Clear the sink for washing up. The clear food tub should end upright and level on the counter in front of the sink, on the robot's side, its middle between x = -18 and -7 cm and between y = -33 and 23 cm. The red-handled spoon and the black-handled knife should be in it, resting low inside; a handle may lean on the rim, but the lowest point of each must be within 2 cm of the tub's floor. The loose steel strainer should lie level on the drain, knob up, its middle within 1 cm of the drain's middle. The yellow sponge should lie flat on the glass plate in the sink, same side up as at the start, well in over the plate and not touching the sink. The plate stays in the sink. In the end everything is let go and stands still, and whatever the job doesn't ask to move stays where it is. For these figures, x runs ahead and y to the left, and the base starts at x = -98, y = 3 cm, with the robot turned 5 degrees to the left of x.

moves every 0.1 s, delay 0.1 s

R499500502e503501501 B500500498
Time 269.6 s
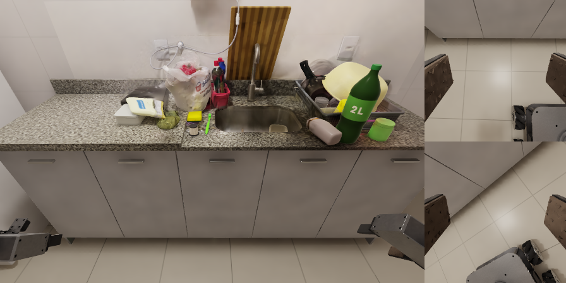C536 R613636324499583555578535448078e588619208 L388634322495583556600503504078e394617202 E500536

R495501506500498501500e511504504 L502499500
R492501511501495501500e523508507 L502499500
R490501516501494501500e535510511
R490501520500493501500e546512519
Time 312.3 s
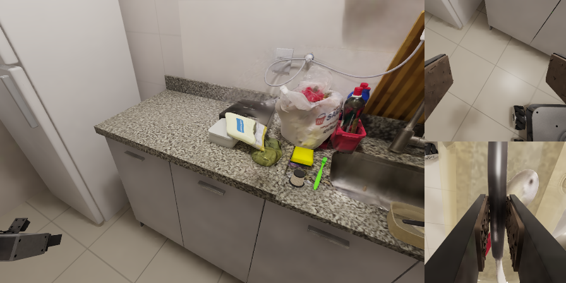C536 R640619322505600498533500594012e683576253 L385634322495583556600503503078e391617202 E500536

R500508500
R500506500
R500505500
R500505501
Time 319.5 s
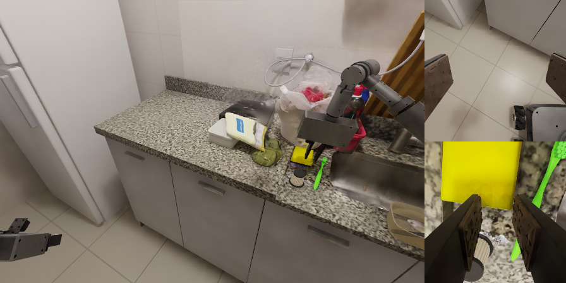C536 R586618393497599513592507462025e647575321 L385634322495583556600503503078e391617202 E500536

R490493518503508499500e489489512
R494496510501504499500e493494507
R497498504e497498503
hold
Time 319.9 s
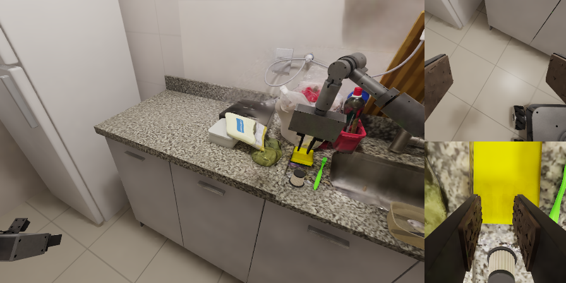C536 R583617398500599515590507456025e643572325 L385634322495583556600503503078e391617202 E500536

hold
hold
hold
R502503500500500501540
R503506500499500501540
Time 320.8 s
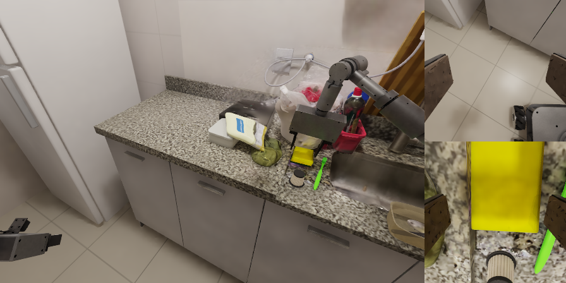C536 R585619399497599513590508456078e642574325 L385634322495583556600503503078e391617202 E500536

R502507500498500501500
R503507501498499501500
R502504501
R500503500e493509499
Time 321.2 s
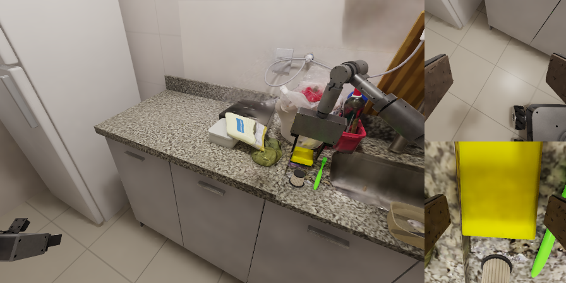C536 R586622399496599510590508457078e641577324 L385634322495583556600503503078e391617202 E500536

R500505500e492512498
R500506500
R500505500
R500504500499500500500
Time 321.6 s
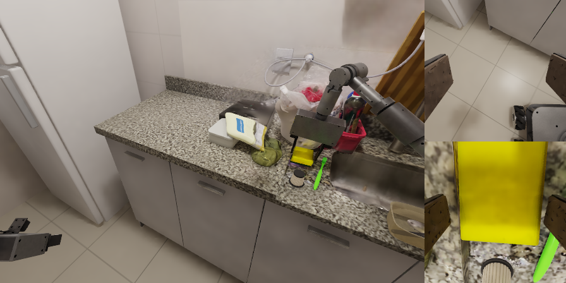C536 R586623399496599510590508457078e639580323 L385634322495583556600503503078e391617202 E500536

R500504500
R500503500e494508498
R500503500e494509498
R499504500
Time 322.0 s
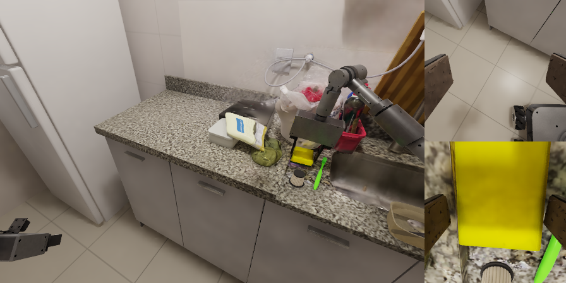C536 R586625399496599509590508457078e638582323 L385634322495583556600503503078e391617202 E500536

R500503500
R500503500
R500503500
R501502500
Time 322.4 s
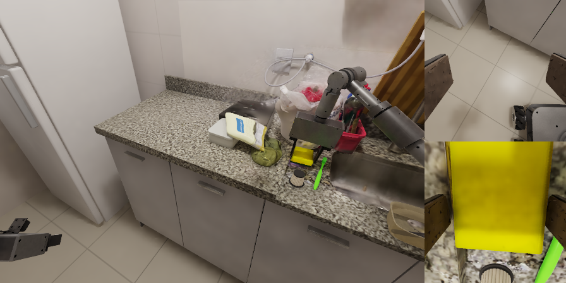C536 R586626399496600509590507457078e637583323 L385634322495583556600503503078e391617202 E500536

R500502501e494507498
R500503501e493508498
R500503500
R500503499
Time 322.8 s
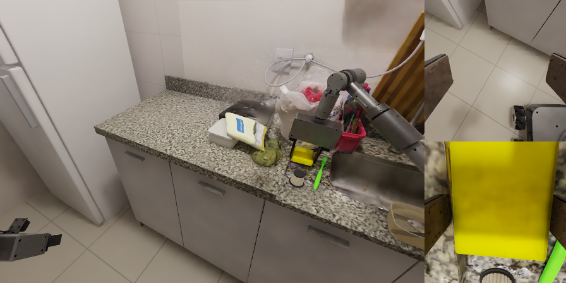C536 R586627400496599509590508457078e635585322 L385634322495583556600503503078e391617202 E500536

R500502500
hold
hold
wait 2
R500500500500500501482
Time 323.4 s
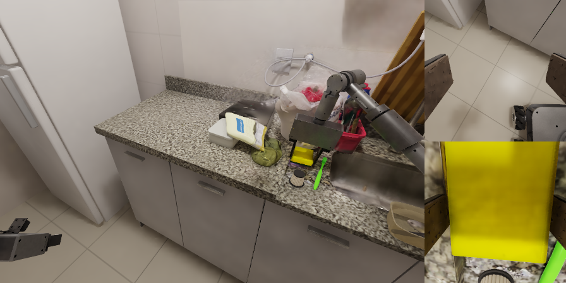C536 R586628399496600509590508457078e635585322 L385634322495583556600503503078e391617202 E500536

R500500500500500501482
R500501500500500500494
hold
hold
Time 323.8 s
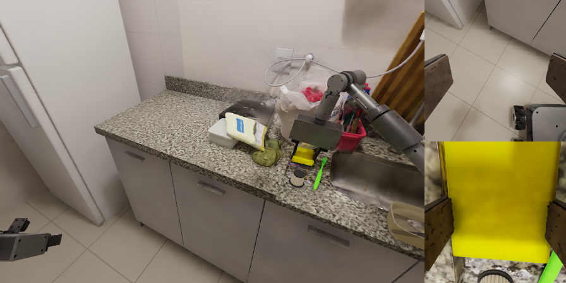C536 R586628399496600509590508457063e636585322 L385634322495583556600503503078e391617202 E500536

hold
R500494498
R500489496500500499500
R499487495
R499487495500500498500
R500490496
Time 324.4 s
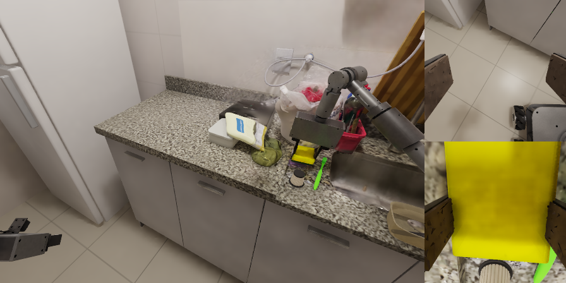C536 R586624397497600508590507457063e635584322 L385634322495583556600503503078e391617202 E500536

R500491496501499498500
R500489495501499497500e495503501
R501488494501500496500e493503502
R501488493501500496500
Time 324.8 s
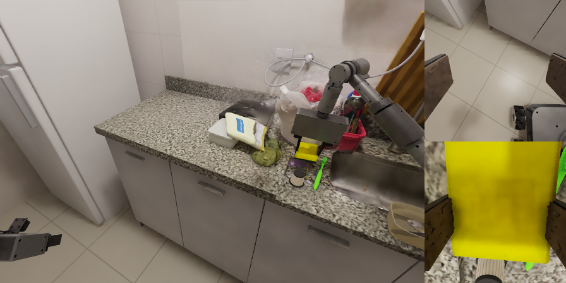C536 R586620396501600510590504457063e635584323 L385634322495583556600503503078e391617202 E500536

R500491495501499497500
R500496498
hold
hold
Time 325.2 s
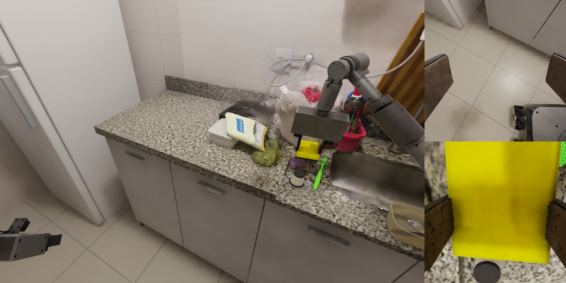C536 R586617394504599511591501459063e635584323 L385634322495583556600503503078e391617202 E500536

hold
R507503498500502500500e506502496
R525509493501505501500e521507485
R547515484502508501500e540512469
R566518474503511500500e554511455
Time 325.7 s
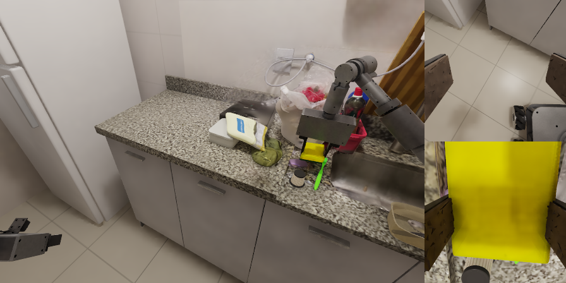C536 R596620390504599512588502453063e644585316 L385634322495583556600503503078e391617202 E500536

R575517465504513499500e560507443
R576513458504512497500e559499437
R569508455504510495500e554490438
R558504456503508494500e544484444
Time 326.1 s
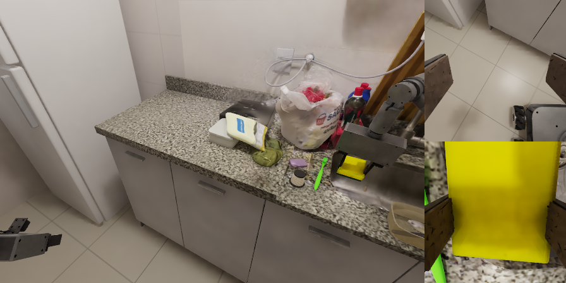C536 R623625376509598517580503440063e663586297 L385634323496583556600503503078e391617202 E500536

R542501464501505494500e531484457
R525500477500503496500e518488474
R509500491e507495489
R502501498
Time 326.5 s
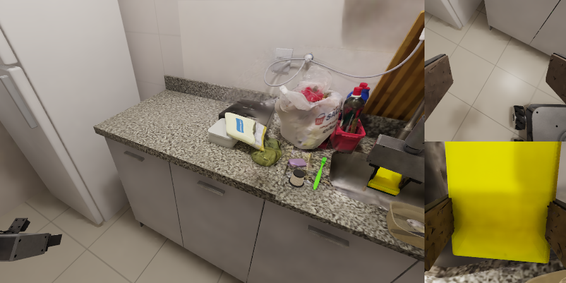C536 R639625363517597518575499434063e676581280 L385634322496583556600503503078e391617202 E500536

hold
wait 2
R503505500e501502495
R514521499499501503500e501508484
R531541496497502506500e502515469
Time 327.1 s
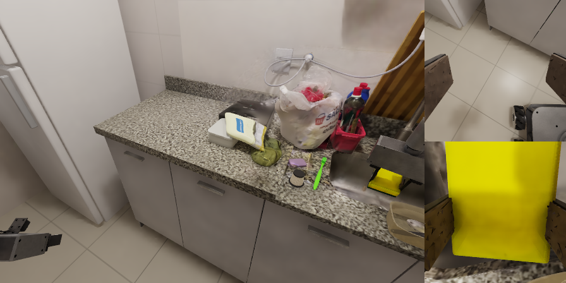C536 R640627364515597518575500434063e676582278 L385634322495583556600503503078e391617202 E500536

R548557488497503506500e501518457
R562566477497505505500e500518448
R570568465497507504500e499514445
R571562457497507502500e497509447
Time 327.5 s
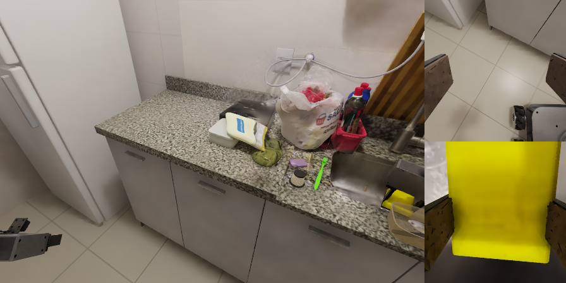C536 R666654356508599514571504430063e676588258 L385634322496583556600503503078e391617202 E500536

R561548457497506499500e497505458
R539530469498504499500e497502473
R515512487e499501489
R502502498
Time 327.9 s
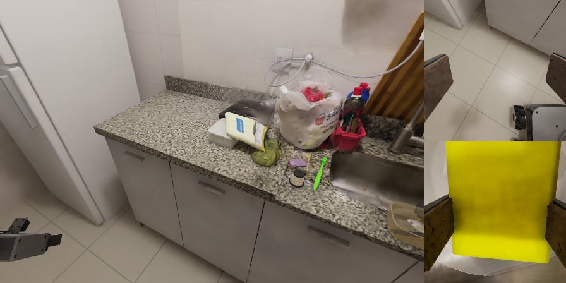C536 R684668343510599510567501426063e676590245 L385634323496583556600503503078e391617202 E500536

hold
hold
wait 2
R500503500
R500506500
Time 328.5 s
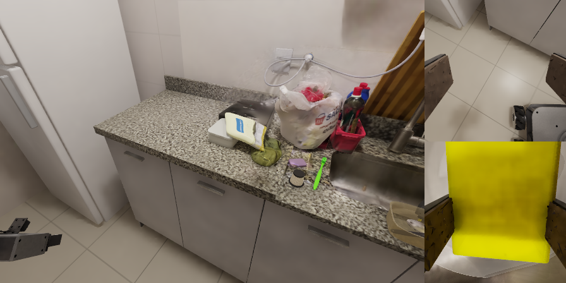C536 R684668344509599511567502426063e675590245 L385634322496583556600503503078e391617202 E500536

R500505500
R500505500
R500504500
R500504500
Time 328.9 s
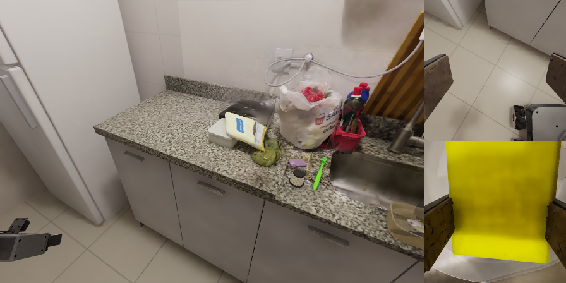C536 R684670344509599511567502426063e675591245 L385634322496583556600503503078e391617202 E500536

R500504500
R500503500
R500503500
R500503500
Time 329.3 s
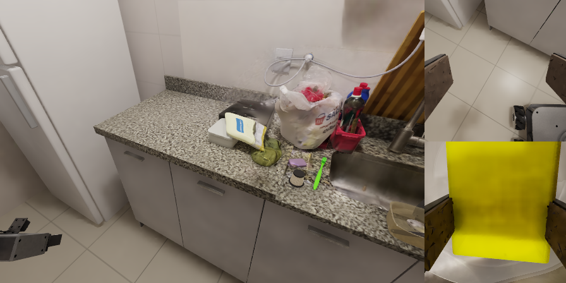C536 R684672344509599511567502426063e675592245 L385634322496583556600503503078e391617202 E500536

R500502501
R500502500
R500503500
R500503500
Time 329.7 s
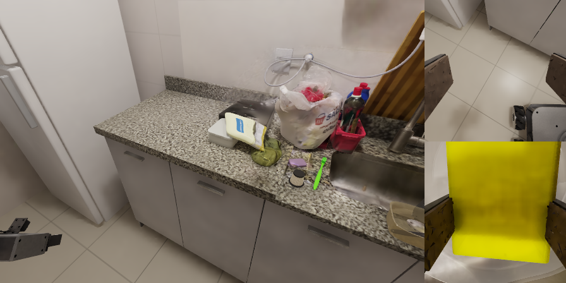C536 R684673344509599511567502426063e674592245 L385634322496583556600503503078e391617202 E500536

R500503500
R500503500
R500502500
R500502500
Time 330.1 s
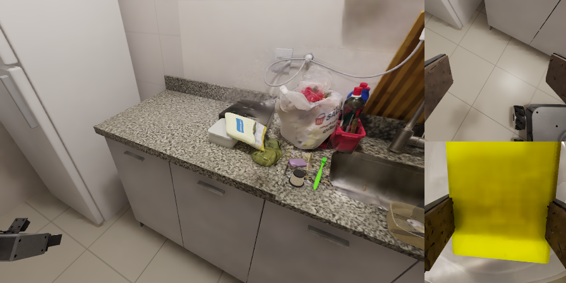C536 R684674344509599511567502426063e674593245 L385634322496583556600503503078e391617202 E500536

R500502500
hold
hold
hold
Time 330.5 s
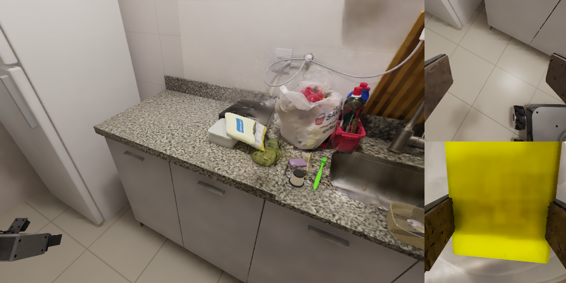C536 R684674344509599511567502426063e674593245 L385634322496583556600503503078e391617202 E500536

hold
R500500500501501500516
R500500500501501500516
hold
hold
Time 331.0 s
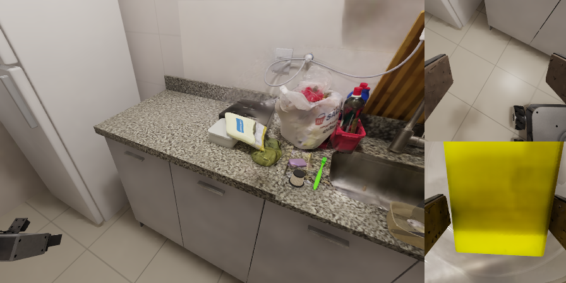C536 R684675344509599511567502425078e674593245 L385634322496583556600503503078e391617202 E500536

hold
hold
R500494501
R500488501
R501486501
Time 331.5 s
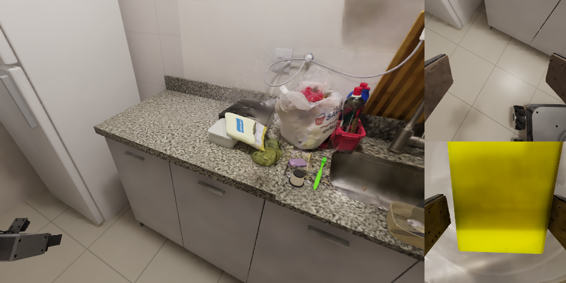C536 R683673344509599512566503425078e674593245 L385634322496583556600503503078e391617202 E500536

R501486501
R501489501
R500495500
hold
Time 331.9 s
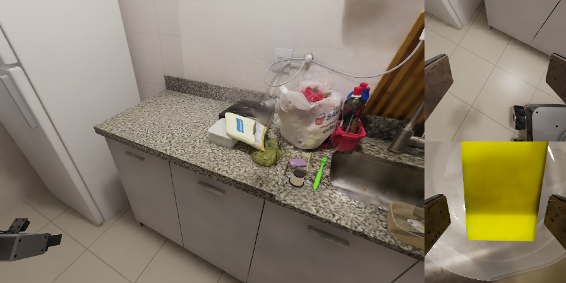C536 R684668345509599512566503425078e675591245 L385634322496583556600503503078e391617202 E500536

hold
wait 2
R498487504501499499500e502497501
R491454511504498497500e507488502
R484418515507496494500e513478503
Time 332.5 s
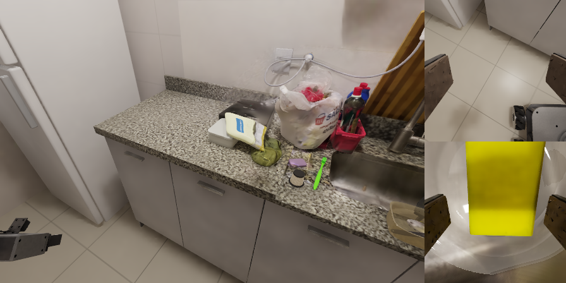C536 R682663345510599513567503426078e676589245 L385634322496583556600503503078e391617202 E500536

R478398511508494492500e515472504
R475399502508494489500e515470504
R478419494507495489500e512473503
R485450493504496492500e507482502
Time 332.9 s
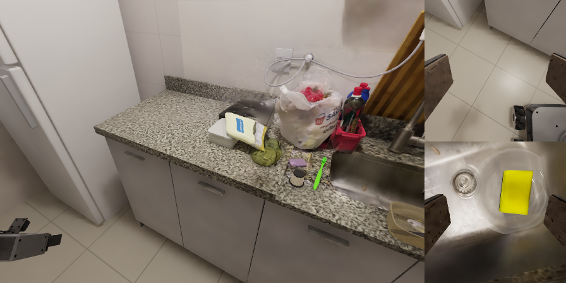C536 R672622349521594526573502432078e682579247 L385634322496583556600503503078e391617202 E500536

R494481497502498497500e503493501
R499497500
hold
hold
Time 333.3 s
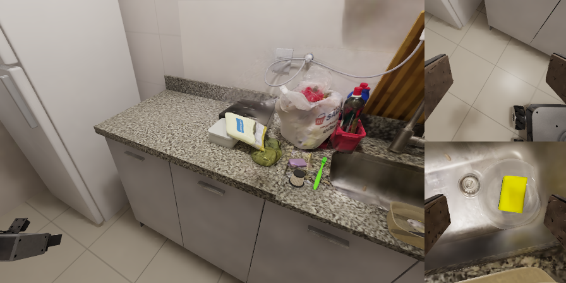C536 R670614347525593528575500433078e683575247 L385634322496583556600503503078e391617202 E500536

hold
hold
hold
hold
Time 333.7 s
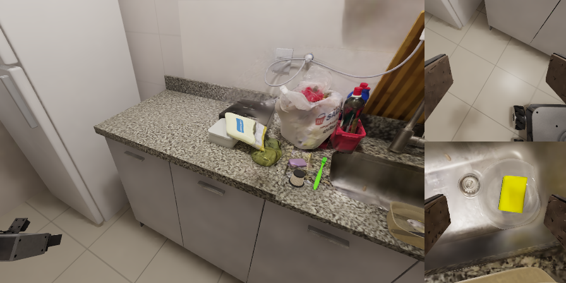C536 R670614347525593528575500433078e683575247 L385634323496583556600503503078e391617202 E500536

hold
hold
hold
hold
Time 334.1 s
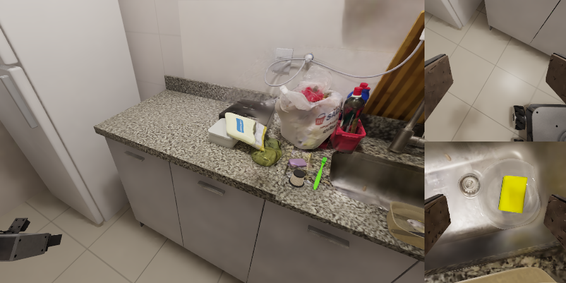C536 R670614347525593528575500433078e683575247 L385634322496583556600503503078e391617202 E500536

hold
hold
hold
hold
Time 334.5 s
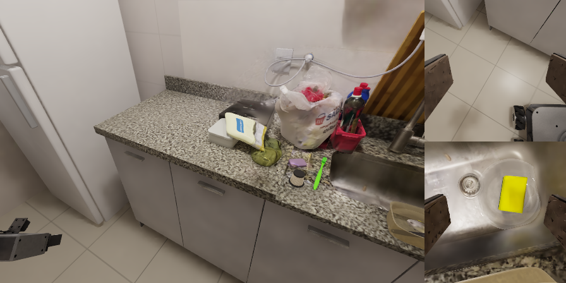C536 R670614347525593528575500433078e683575247 L385634323496583556600503503078e391617202 E500536

done
